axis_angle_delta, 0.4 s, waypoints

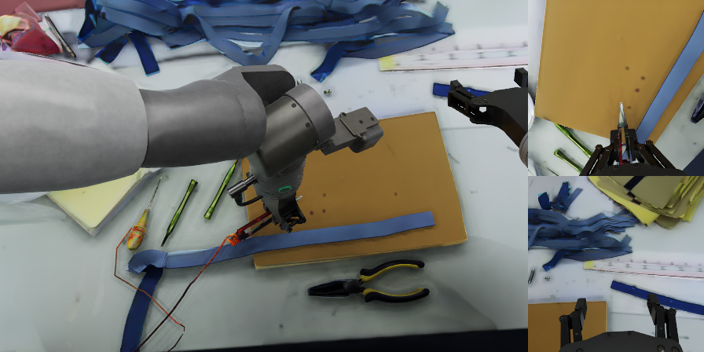R 466 -245 165, 80 7 -60, 10 -99 2, 72. L 364 15 51, 0 0 -100, -87 -49 0, 12. Camera 120 49 856, 34 -3 -94, -8 -100 0

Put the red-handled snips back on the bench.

left position: -1.0 5.2 0.6; rotation: 0.02 0.00 1.00 6.9; gripper: 0.0
